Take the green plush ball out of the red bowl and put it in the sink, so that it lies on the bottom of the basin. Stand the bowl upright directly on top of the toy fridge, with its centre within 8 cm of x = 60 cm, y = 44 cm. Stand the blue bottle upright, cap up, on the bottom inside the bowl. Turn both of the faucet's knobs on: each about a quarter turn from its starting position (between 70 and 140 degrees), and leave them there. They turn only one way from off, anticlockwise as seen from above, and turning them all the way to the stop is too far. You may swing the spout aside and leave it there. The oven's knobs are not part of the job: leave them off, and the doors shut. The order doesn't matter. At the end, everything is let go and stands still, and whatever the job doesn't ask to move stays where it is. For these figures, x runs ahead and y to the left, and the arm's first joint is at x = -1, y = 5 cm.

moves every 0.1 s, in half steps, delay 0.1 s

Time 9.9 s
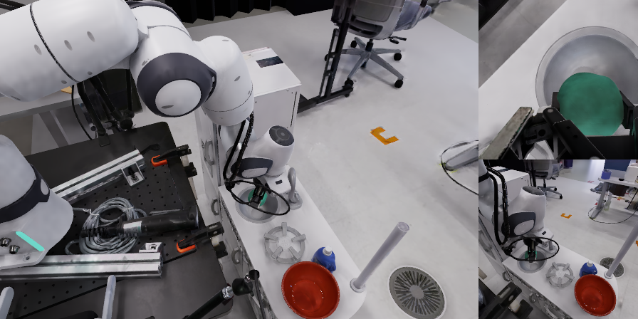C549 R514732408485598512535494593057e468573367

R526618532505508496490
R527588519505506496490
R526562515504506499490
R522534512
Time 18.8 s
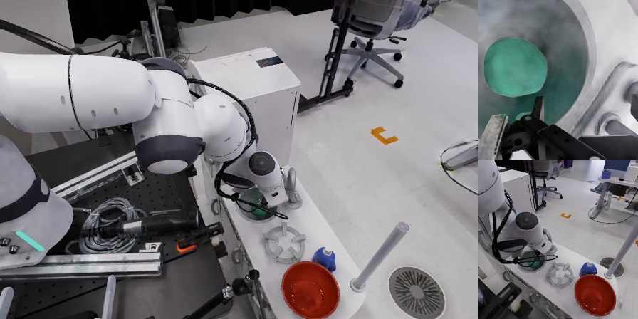C549 R532741423519591538538458582088e465596362

R471458452472486504500
R481458437463488503500
R490458426458488500500
R498464419456490499500
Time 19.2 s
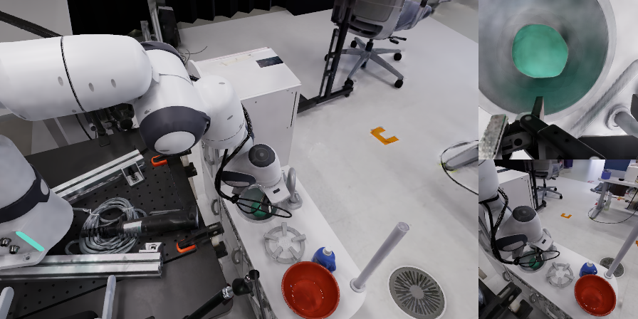C549 R531739416518595527531469590088e465589367

R502470418455490497500
R508478422459494496500
R514486429465496496500
R520496444476502497500
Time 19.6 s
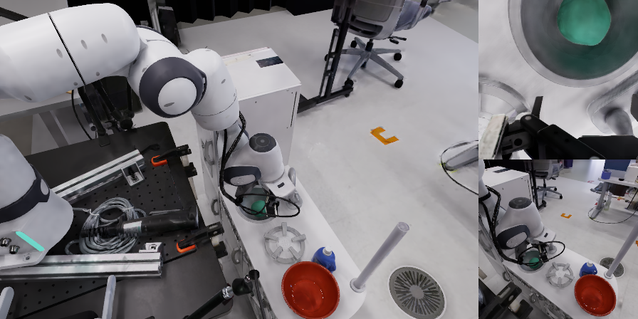C549 R535735404521597507524488596088e461583378

R526504454485504498500
R530512468493506498500
R535518477498508499500
R534520488500506500500
